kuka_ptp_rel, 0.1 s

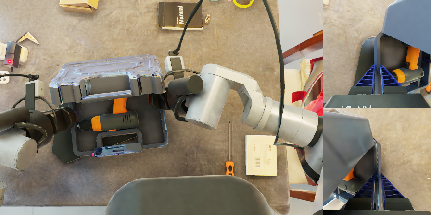R joints -47 -37 56 -105 -48 68 -24, 340 -12 64, 22 35 -91, 8 -94 -35, 19. L joints 5 35 -3 -122 43 74 62, 317 234 65, 40 -28 -87, 9 -94 34, 18. Camera 162 -5 1007, 17 -1 -99, -5 -100 0

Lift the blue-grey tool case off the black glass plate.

R: PTP_REL {A1 0.58, A2 -1.90, A3 -0.68, A4 -0.15, A5 -1.35, A6 -0.88, A7 -1.46}
R: GRIP(0.0)
L: PTP_REL {A1 -2.03, A2 -1.03, A3 -1.64, A4 0.56, A5 -1.32, A6 1.01, A7 -0.77}
L: GRIP(0.0)
